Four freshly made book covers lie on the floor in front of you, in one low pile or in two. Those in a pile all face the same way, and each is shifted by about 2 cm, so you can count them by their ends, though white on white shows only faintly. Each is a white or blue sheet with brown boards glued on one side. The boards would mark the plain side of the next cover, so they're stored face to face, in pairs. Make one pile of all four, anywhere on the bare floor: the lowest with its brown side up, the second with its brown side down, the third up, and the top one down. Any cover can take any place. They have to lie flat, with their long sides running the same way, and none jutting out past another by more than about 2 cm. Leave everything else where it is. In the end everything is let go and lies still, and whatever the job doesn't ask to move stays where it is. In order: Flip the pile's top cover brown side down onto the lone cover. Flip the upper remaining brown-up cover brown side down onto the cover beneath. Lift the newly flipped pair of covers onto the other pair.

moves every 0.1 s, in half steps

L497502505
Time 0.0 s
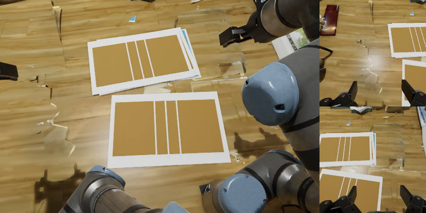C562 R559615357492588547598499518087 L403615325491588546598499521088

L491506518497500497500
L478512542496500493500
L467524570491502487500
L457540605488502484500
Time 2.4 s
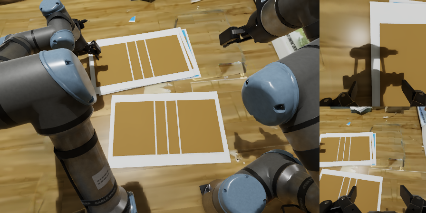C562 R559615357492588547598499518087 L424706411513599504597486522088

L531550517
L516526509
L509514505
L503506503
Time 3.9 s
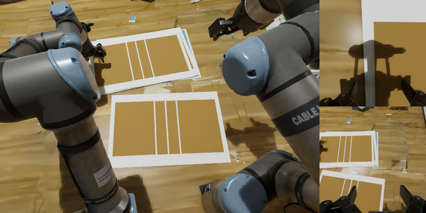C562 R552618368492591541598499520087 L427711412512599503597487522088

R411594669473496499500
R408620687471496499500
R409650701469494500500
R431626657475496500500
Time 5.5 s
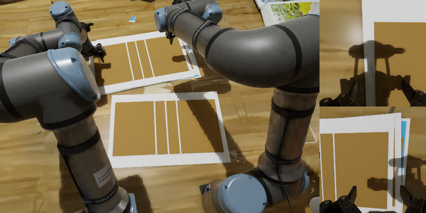C562 R528695431489599502597510523087 L427711412512599503597487522088

R498628537489500503500
R500586523493500502500
R500550515
R500526508
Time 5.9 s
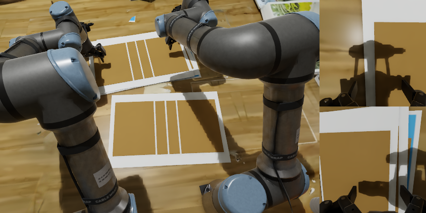C562 R528709435488599497597513522087 L427711412512599503597487522088

R501514504
R501506502
R501504502
hold
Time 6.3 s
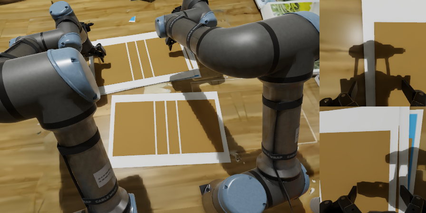C562 R528711435488599497597513522087 L427711412512599503597487522088

hold
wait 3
R500498500500500500492 L502500501500500500492
R502498501500500500492 L504502501500500500492
R504500499500500500492 L506504502500500500492
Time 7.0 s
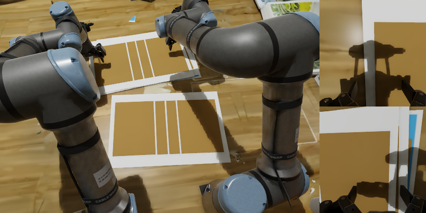C562 R528711436488599497597513522085 L427711412512599503597487522085

R506500500 L506504502
R506500500 L508506502
R506500500 L508506502
R506500500 L508506502
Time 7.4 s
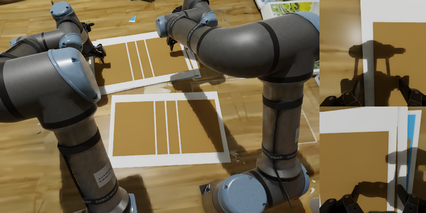C562 R529711436487599497597513522079 L427711413512599503597487522079

R506500500 L506504502
R504500499 L504506501
R502502499 L504506501
R501504498 L502508501
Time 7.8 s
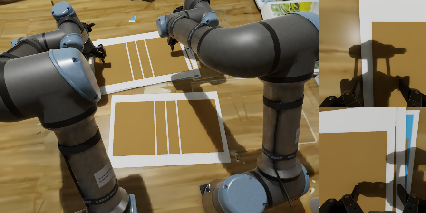C562 R530711436488599497597513522079 L428712413512599503597487522079

R498504499 L502508501
R498504499 L502508501
R498506501 L500508500
R498508501 L501508498
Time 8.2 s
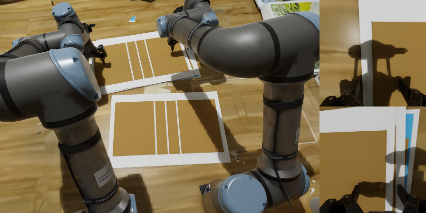C562 R530711436488599497597513522079 L428713413512599503597487522079

R498510499 L501508498
R498510499 L501510498
R498512499 L500510500
R498510499 L500508500
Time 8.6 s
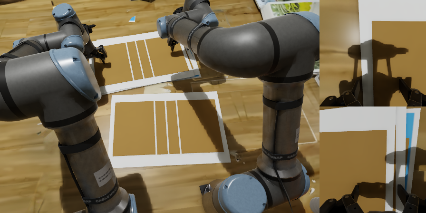C562 R530712436488599497597513522079 L428714413512599503597487522079

R498510501 L500508500
R498510501 L500508500
R498508501 L501508498
R498508501 L501506498
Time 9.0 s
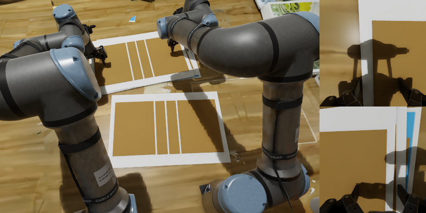C562 R530713436488599497597513522079 L428714413512599503597487522079

R498506499 L501506498
R498506499 L501504498
R498506499 L500504500
R498506499 L500504500
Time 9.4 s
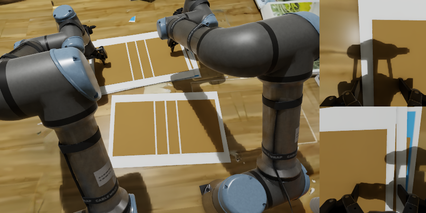C562 R530713436488599497597513522079 L428715413512599503597487522079

R498506501
R498506501 L500504500
R498504501
R500500500 L500500500
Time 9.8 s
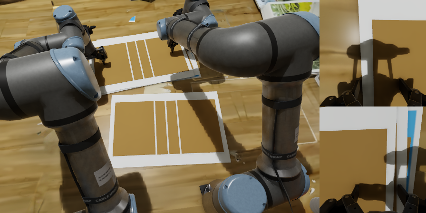C562 R530714436488599497597513522079 L428715413512599503597487522079

R500500500
L500498500
L500496500
L500494500
L502492501
L502492501
L502492501
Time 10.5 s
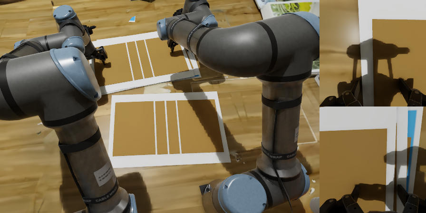C562 R530714436488599497597513522079 L428715413512599503597487522080

L501492502
R498500499 L499492502
L499492502
R498502499 L499492502
L499494502
L499496502
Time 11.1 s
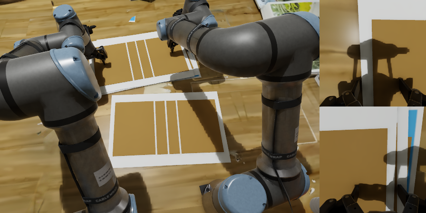C562 R530714436488599497597513522079 L428714413512599503597487522080

R500502500
R500504500
hold
R500504500
R500504500
R500506500
R500506500
R500500500
hold
R500498500
R501496498
R501494498
R501494498
R501494498
R501494498 L499502498
R500496500
R500496500
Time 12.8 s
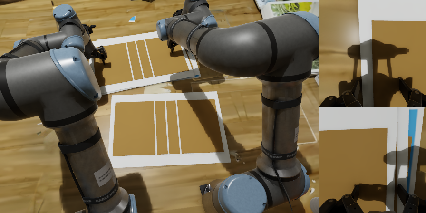C562 R530715436488599497597513522079 L428714413512599503597487522080

R500496500
R500496500
R499496502
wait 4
R500504500
R500506500
R500506500
R500506500
R500506500
R500506500
R500506500
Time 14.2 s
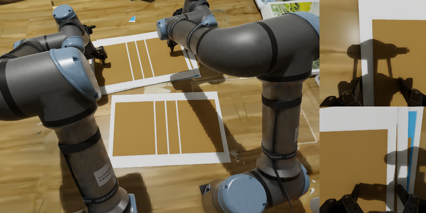C562 R530714436487599497597513522079 L428715413512599503597487522080

R501506498
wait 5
R498500499 L502500501
R496500499 L504500501
R494500498 L506500502
R492500498 L508502502
R492500498 L510502503
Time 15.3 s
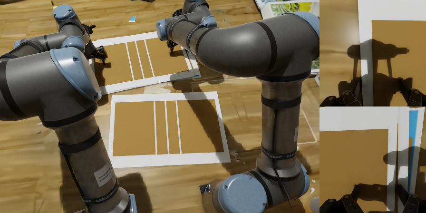C562 R529715436488599497597513522080 L428714413512599503597487522080

R490500497 L510502503
R490500497 L510502503
R491500495 L508502500
R491500495 L508504500
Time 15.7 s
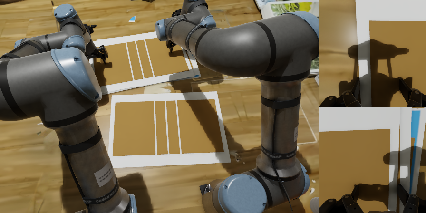C562 R528715436488599497597513522080 L429714413512599503597487522080

R491500495 L510504501
R493500496 L508504500
R495500497 L506504500
R495498497 L506504500
R495498497 L506504500
R495498497 L506504500
R495498497 L504504499
R495498497 L504504499
R495498497 L504504499
R495498497 L504504499
R497498497 L504502501
R499496498 L502502501
R501496498 L500502500
R501494498 L499500498
R502494499
R502494499
R502494499 L497500497
R504494499 L495500497
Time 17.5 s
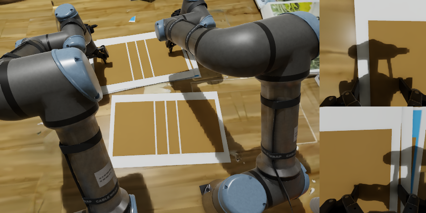C562 R528715436488599497597513522080 L430714413512599503597488522080

R504494499 L492500498
R504494499 L490500497
R506494502 L490500497
R506494502 L490500497
R504494501 L492500498
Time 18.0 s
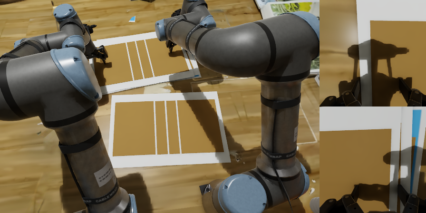C562 R528715435488599497597513522079 L429714413512599503597487522080

R504494501 L494500498
R504494501 L496500499
R504494501
R502494501
R502494501
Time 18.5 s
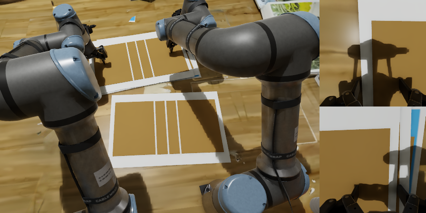C562 R529714435488599497597513522079 L428714413512599503597487522080

R499494502
hold
hold
hold
